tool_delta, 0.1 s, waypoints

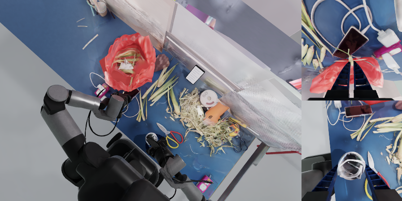R 18 1140 -87, -34 84 42, 78 0 63, 71. L -167 1141 196, 3 92 40, -100 -1 8, 8. Camera 1230, 1 99 14, 100 -1 0

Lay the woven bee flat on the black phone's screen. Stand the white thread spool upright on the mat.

R497499505500500500490 L506500513501500501498
